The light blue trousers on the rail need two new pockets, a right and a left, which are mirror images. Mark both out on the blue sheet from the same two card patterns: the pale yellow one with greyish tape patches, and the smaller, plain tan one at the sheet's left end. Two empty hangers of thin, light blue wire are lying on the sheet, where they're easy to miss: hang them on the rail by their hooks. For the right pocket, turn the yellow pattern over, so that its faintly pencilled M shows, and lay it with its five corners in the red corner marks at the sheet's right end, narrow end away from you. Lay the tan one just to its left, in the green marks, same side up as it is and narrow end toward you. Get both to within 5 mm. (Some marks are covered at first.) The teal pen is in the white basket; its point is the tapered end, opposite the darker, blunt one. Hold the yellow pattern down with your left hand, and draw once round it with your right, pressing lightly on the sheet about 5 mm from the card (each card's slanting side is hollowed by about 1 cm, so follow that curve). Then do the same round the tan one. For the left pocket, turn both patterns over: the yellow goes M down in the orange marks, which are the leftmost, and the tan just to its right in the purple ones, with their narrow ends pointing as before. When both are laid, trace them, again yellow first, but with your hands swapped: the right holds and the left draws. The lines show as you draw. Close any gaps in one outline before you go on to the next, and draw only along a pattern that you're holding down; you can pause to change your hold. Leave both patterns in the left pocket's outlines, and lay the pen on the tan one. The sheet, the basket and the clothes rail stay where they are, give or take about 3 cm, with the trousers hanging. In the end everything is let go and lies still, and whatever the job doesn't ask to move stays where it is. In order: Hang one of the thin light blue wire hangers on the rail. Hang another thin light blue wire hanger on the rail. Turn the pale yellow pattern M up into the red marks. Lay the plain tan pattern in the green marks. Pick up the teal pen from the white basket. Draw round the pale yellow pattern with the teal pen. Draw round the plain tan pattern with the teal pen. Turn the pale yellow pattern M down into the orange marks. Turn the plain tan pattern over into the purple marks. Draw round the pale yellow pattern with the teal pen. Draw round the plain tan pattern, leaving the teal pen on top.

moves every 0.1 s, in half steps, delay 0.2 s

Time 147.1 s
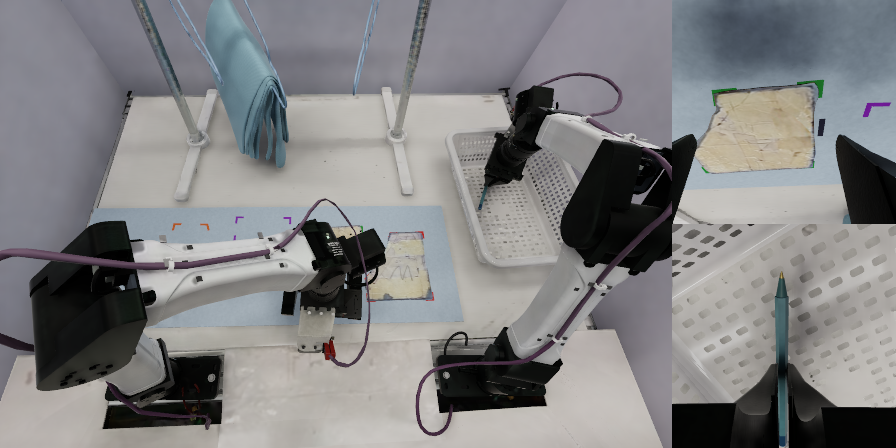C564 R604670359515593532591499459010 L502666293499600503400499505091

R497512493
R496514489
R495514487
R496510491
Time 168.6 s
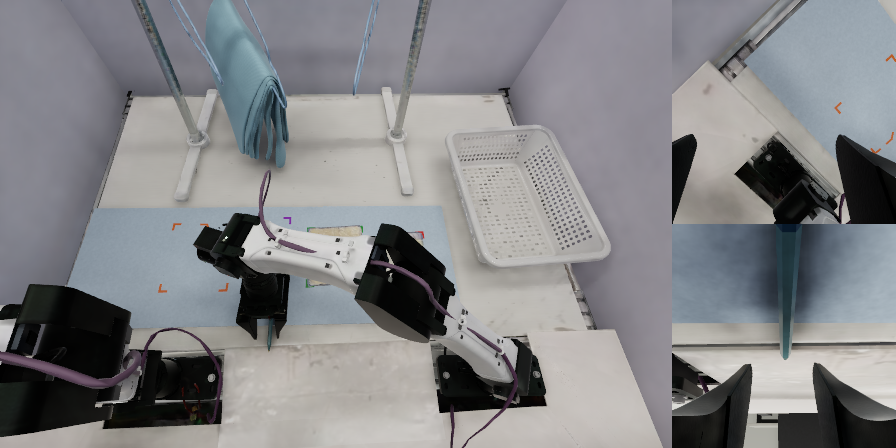C564 R474671268500595469600501503040 L381595264456575550566489575091

R511540496498498494500
R515544494497498493500
R517542493496498491500
R520540492496498489500
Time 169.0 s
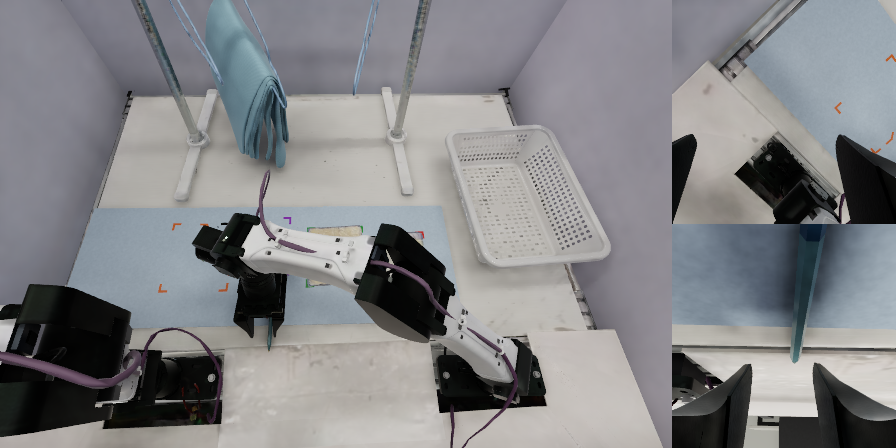C564 R473671269497595470600504503040 L381595264456575550566489575091

R520538492496498489500
R522538491496498489500
R522538491496498489500
R522538491496498489500
R520534492496498489500
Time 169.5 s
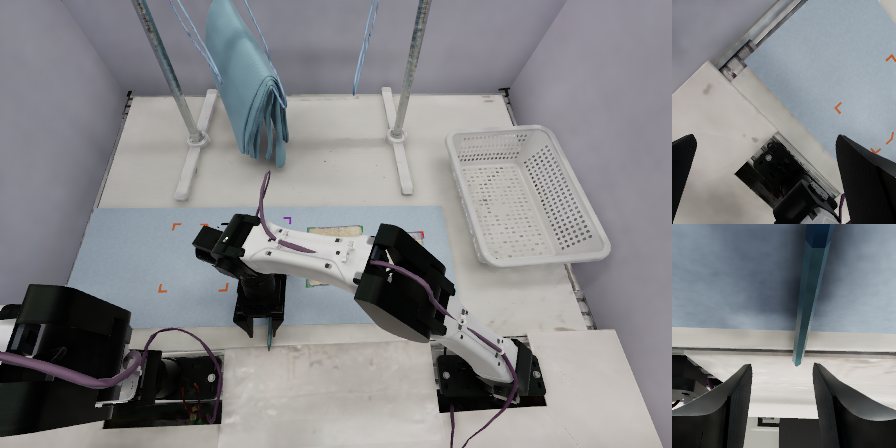C564 R472672269497595470600504503040 L381595264456575550566489575091

R515528494496500491500
R509522496497500493500
R507512497
hold
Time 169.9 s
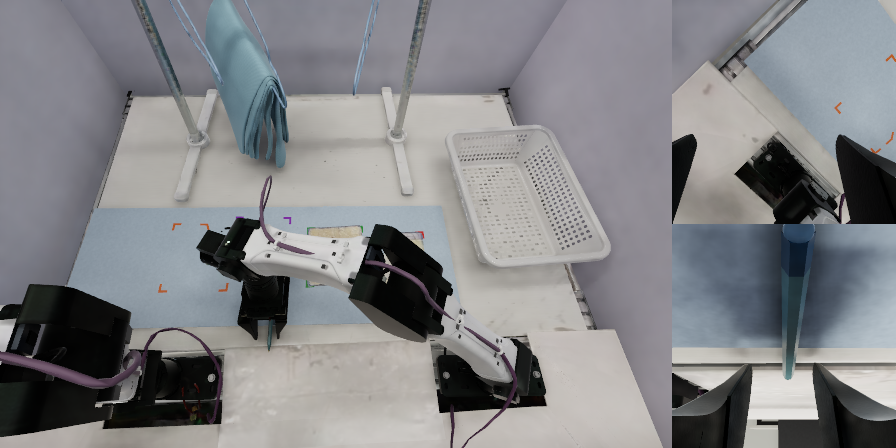C564 R474674268500595469600501503040 L381595264456575550566489575091

hold
hold
R500498500500500500460
R500498500500500500460
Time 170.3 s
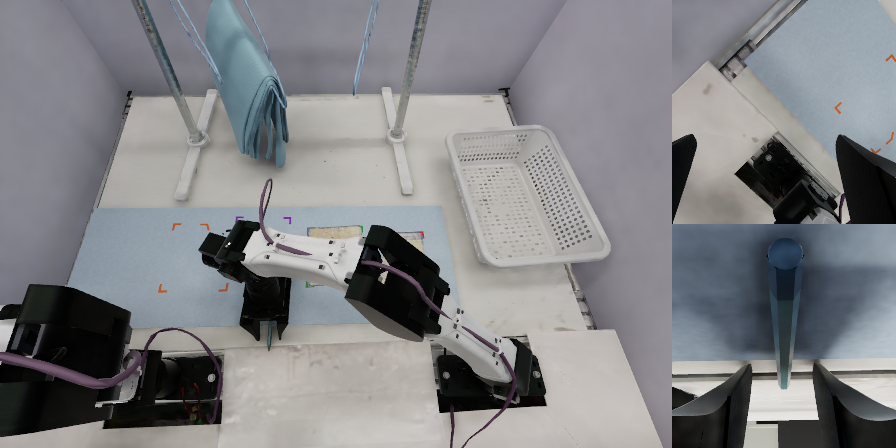C564 R475676268502595468600499503040 L381595264456575550566489575091

R500498500500500500473
R498498501501500502494
R498498501501500502493
R498498501501500502493
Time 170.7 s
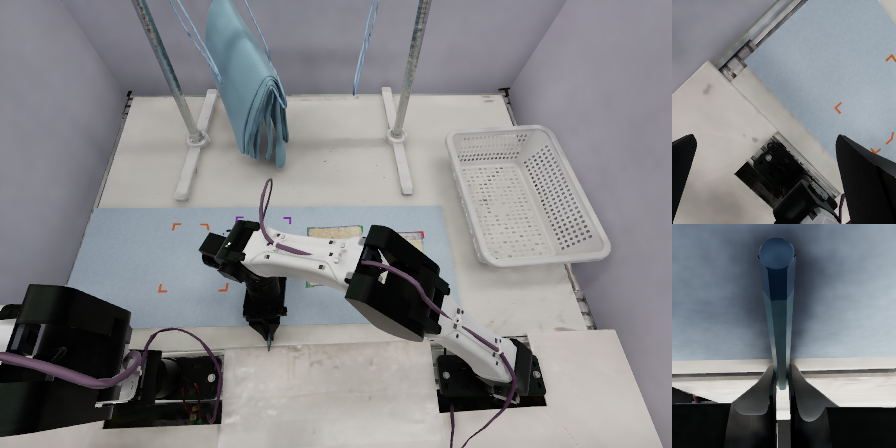C564 R475676268502595468600499503007 L381595264456575550566489575091

R498484501
R498468501
R498454501
R498440501
R494440502
R491446504
R493456503
R493460503502500506493
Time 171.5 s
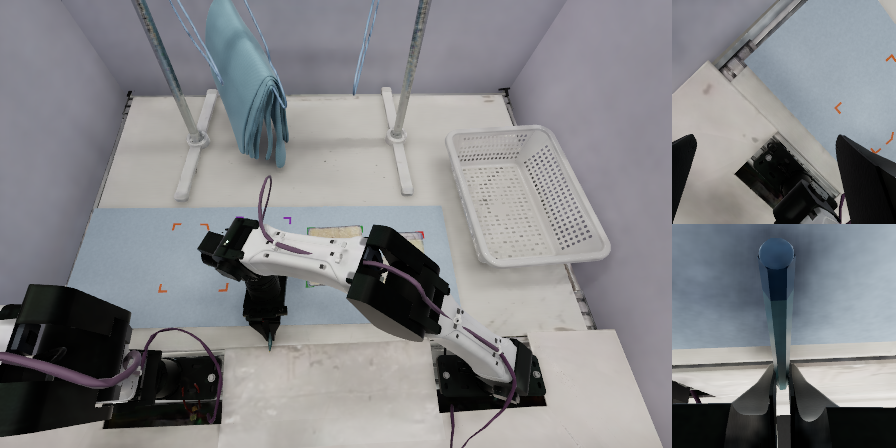C564 R476674268504594467600497503007 L381595264456575550566489575091

R491460504503500507493
R490460506503500507493
R490462506503500507493
R491466504503500507493
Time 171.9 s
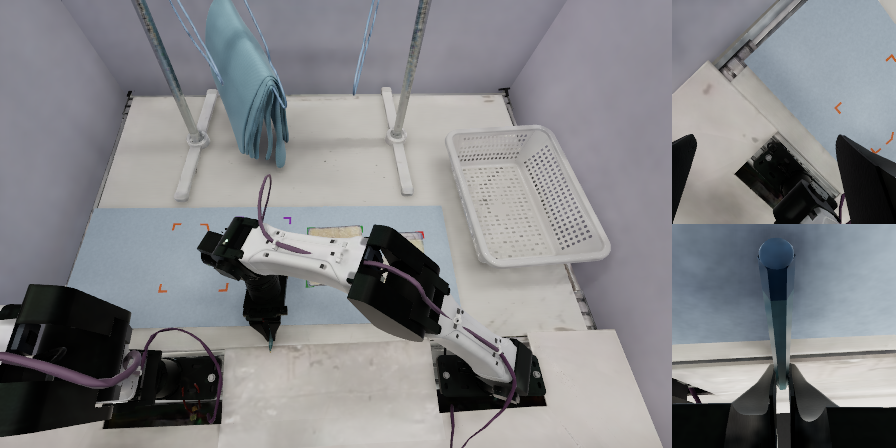C564 R476673267505594467600496503007 L381595264456575550566489575091

R494474502502500506493
R496486501
hold
R500508500
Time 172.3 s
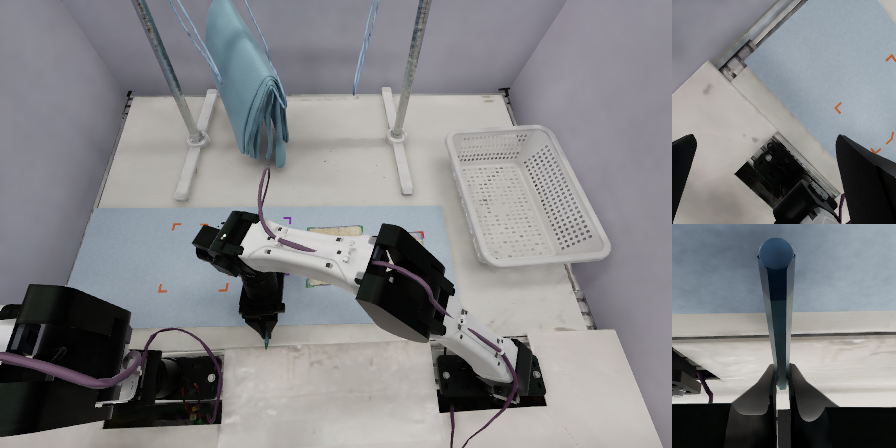C564 R475669268502595468600499503007 L381595264456575550566489575091

R502510499
R502510499
R502510499
R502510499
R502510499
R502510499
R502510499
R502510499
R502510499
R502508499
R502508499
R504508499
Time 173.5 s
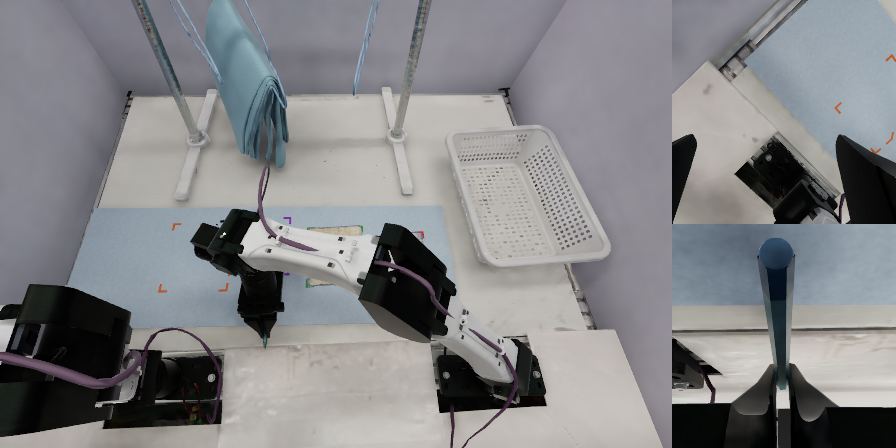C564 R474667268501595469600500503007 L381595264456575550566489575091

R504508499
R509506512503496501493 L516512524502508499500
R515504526505494507493 L529524547503518497500
R519500538508492510493 L544534567505526496500
R515490539509494512493 L531522552506518500500
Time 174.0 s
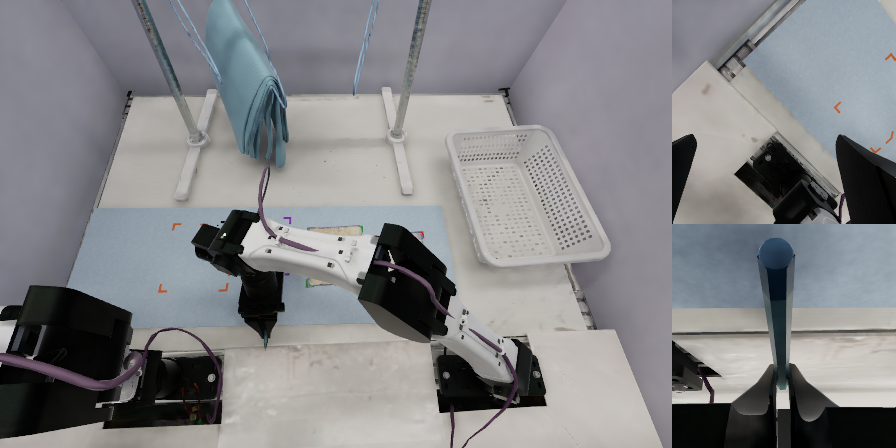C564 R475669268501595468600500504007 L382596266458575551567488573091

R508474553514490520493 L523520553509514501465
R502464559518484529493 L519520559510512503465
R502460564521480532493 L524526572512518502474
R505460567521480532493 L532528571514520503466
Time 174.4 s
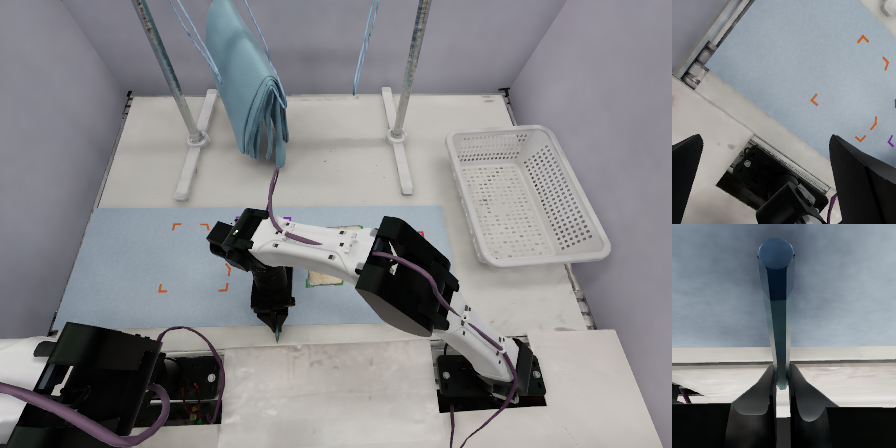C564 R479673272502595470600500507007 L389601275468575558576484563070

R509462565522484528493 L533528567514518503468
R512466562521484526493 L535530566514520503476
R507466549517488521493 L523518553512514502500
R507466549518488523493 L523518553512514502500
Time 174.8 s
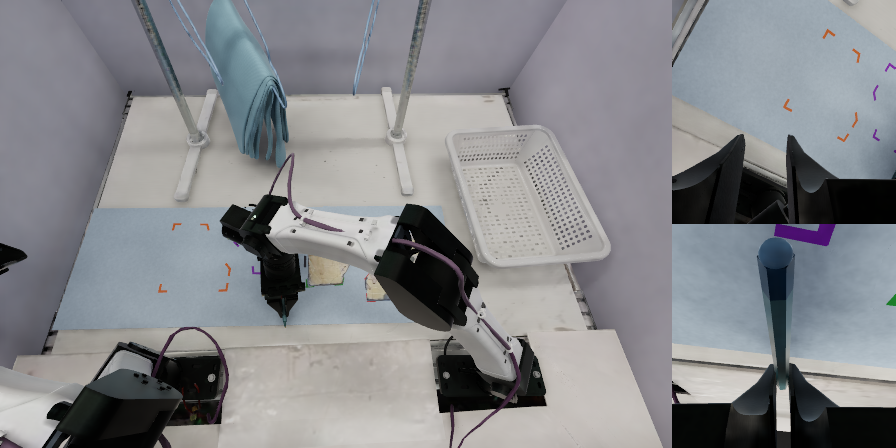C564 R482672280495597475598509515007 L398608285479573565585480550025

R510466552518490523493 L527520556514516503500
R515466554518488525493 L542528563516522502500
R509464550518490523493 L531520552514518503500
R506464554520490522493 L530514555516516502500
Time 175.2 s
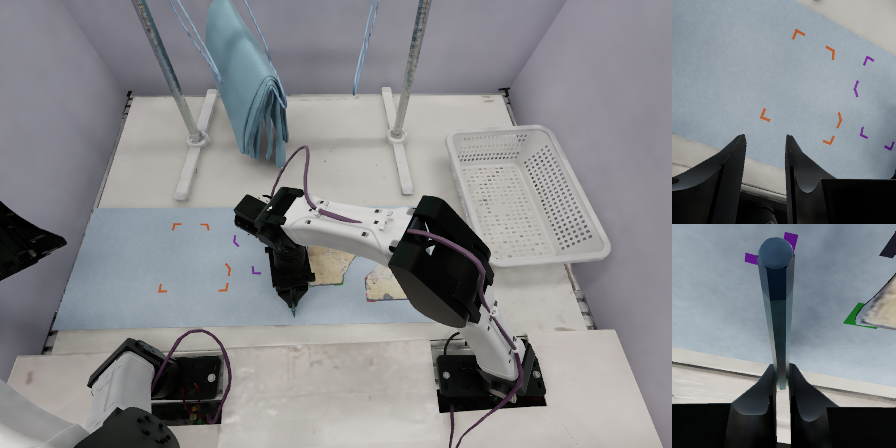C564 R485672284492597478597513520007 L404612292487571570589478540024

R507464551520490522493 L532514558516516502500
R512466553520490522493 L547524565516522502500
R511466549519492520493 L537518554516518502500
R510464552520492522493 L537512554518516502500
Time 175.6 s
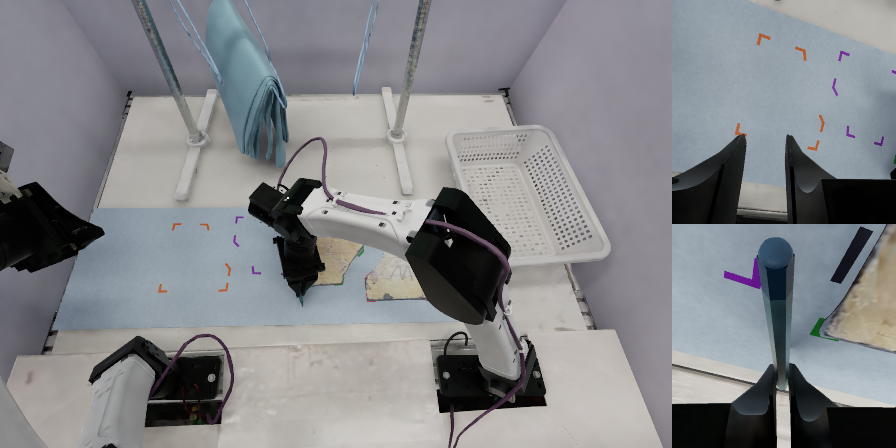C564 R489671290486597483595518525007 L414618300500567574594474524024

R510464552522490523493 L537510556520516503500
R512466553522490523493 L553516563520522501500
R508466548521492522493 L545512553518518502500
R507464549521492522493 L542508552518514502500
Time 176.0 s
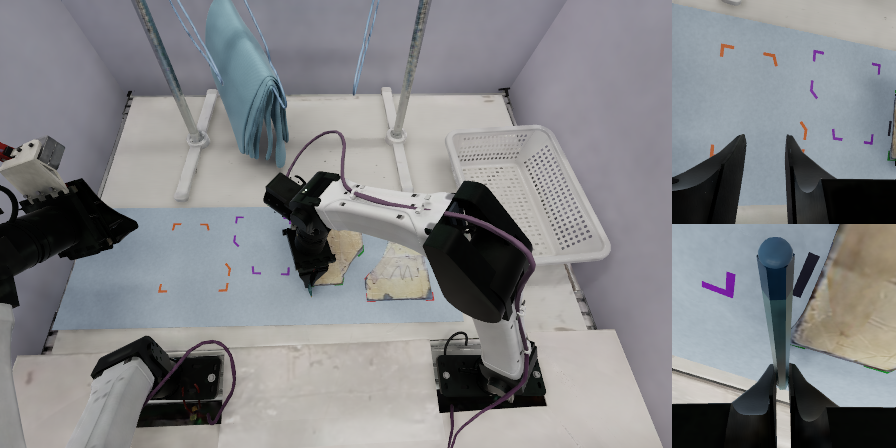C564 R494670295481597487593522528007 L423624306511564576596472510024

R507466549521492522493 L547508553520514501500
R512466551521490522493 L563514555520520501500
R508466548521492520493 L549510547517516500500
R508464548521492522493 L549506547517514500500
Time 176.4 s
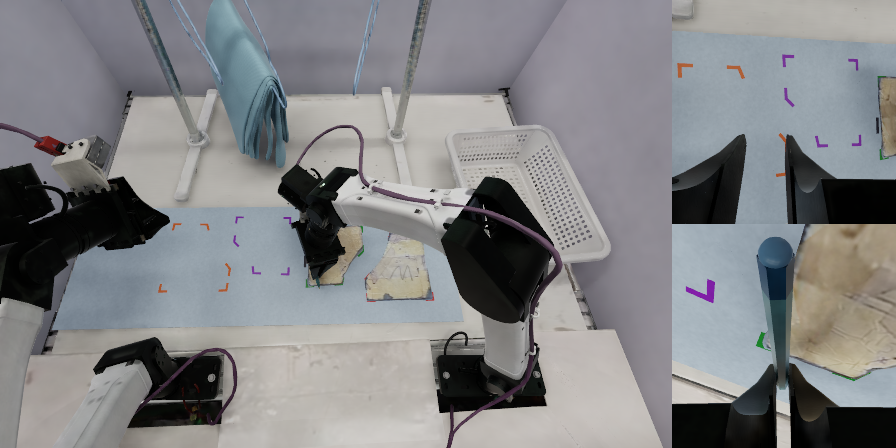C564 R497670299477597491591525532007 L431628311520561577596471498024

R508464546523492521493 L553506548520514501500
R511464549524492523493 L570514547520518501500
R505462545521492522493 L559508539517514500500
R506462547521492522493 L557504540519512499500
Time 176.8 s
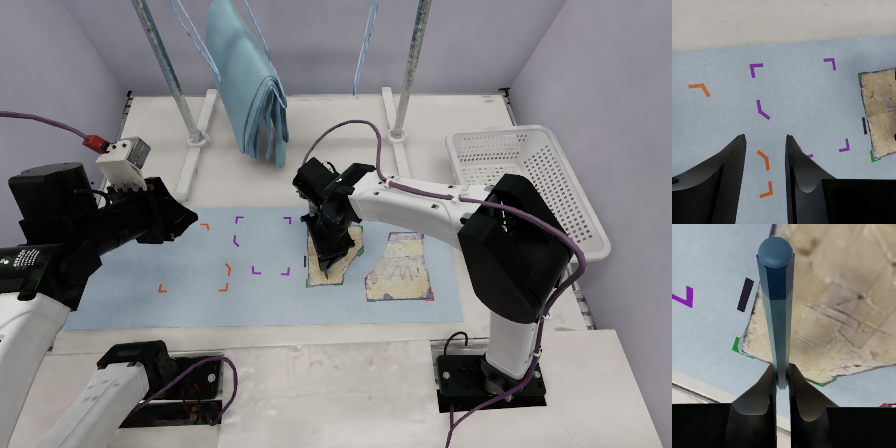C564 R501670303473596495589527536007 L441632315530558576595471486024

R505462545524492523493 L560500538521512498500
R509462546524490523493 L576508534521516498500
R504462542521492522493 L562506531518512497500
R501460545522492523493 L561502530521510498500
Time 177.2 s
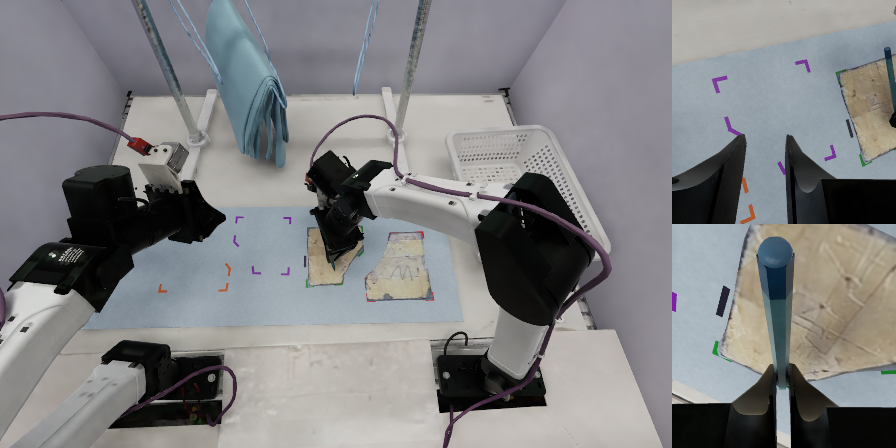C564 R505669308469595501587528540007 L454637317540555573592472472024

R502462544522492523493 L564498531523510497500
R509462544524490523493 L581502526523514497500
R505460541521492522493 L565498524520510496500
R502458544524490523493 L565496522522510496500
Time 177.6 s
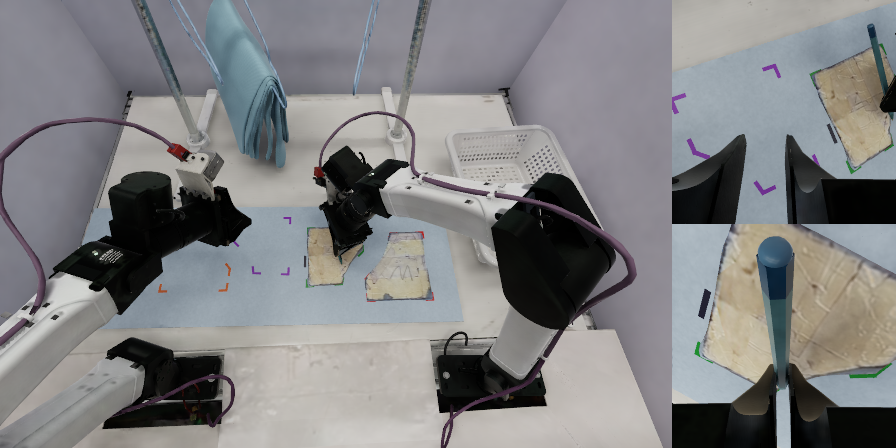C564 R509669312464593505585530543007 L465642318547553571588473461024

R504458543525490525493 L568492520524510495500
R509460544527490524493 L584496516524514495500
R505460541524492523493 L571496515522510496500
R502460544526490522493 L571492515524510495500
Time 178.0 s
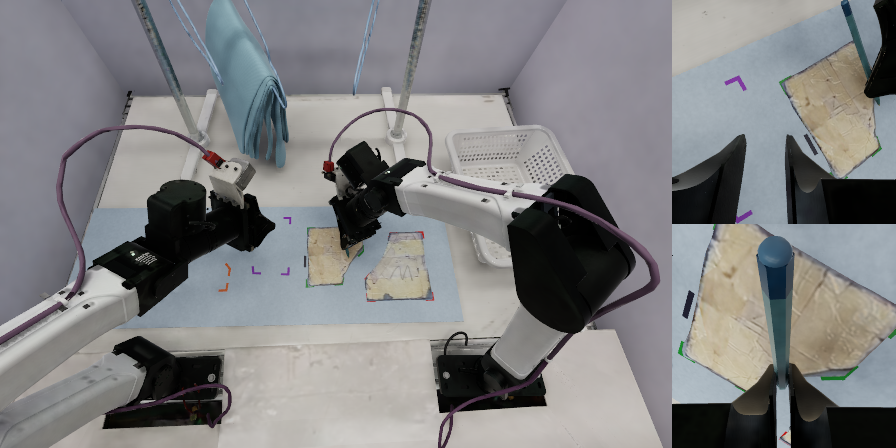C564 R512668315461591509583531547007 L475645318553550569585475453024

R502460544526490522493 L572488514525508492500
R508462546529490523493 L585490509525512492500
R505460541525492520493 L570490509523510493500
R504458543528490521493 L569488507525508492500
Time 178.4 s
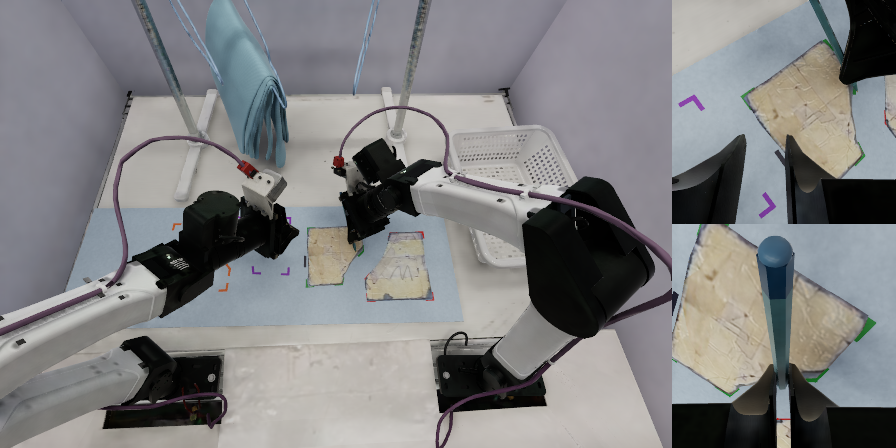C564 R516668319456589514580532551007 L488649316560546565579479442024

R504456543530490521493 L573484505527508492500
R509460546530488522493 L588488500527512492500
R507460540527490519493 L572486502525510492500
R506458543530490521493 L571480506527508492500
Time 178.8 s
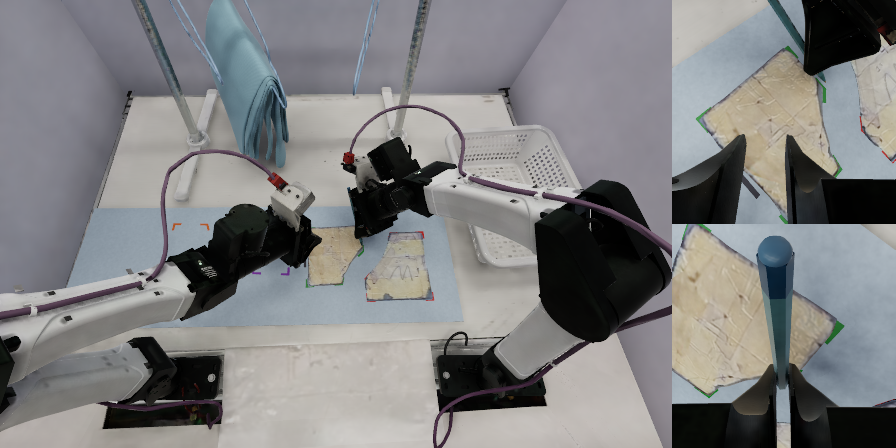C564 R520667323452586519578532554007 L500652313566543562573482434024

R506458543530490521493 L578472508530508488500
R511458545532490522493 L592474500532510487500
R506458543530490521493 L581470504530508488500
R506458543531490520493 L585460507532508483500
